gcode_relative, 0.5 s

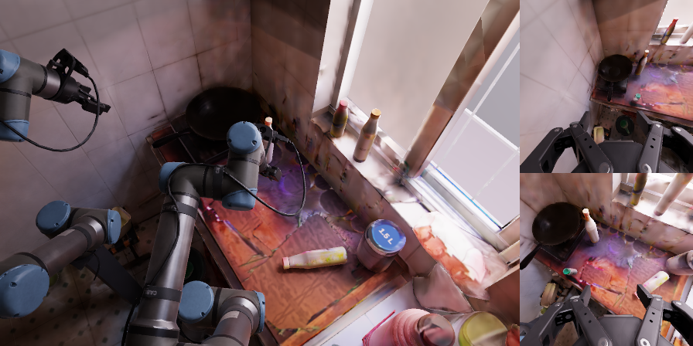R 389 -286 389, 36 6 -93, 6 -100 -4, 87. L 294 200 542, 59 -1 -81, -22 -96 -15, 88. Camera -153 -593 1291, 49 28 -82, 49 -87 0

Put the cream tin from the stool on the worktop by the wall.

T1 G91 G1 X3.1 Y16.6 Z-5.7 A0.5 B1.3 C1.1 S87.3
T2 G91 G1 X-19.4 Y-19.4 Z11.6 A0.7 B-1.2 C-2.9 S87.6
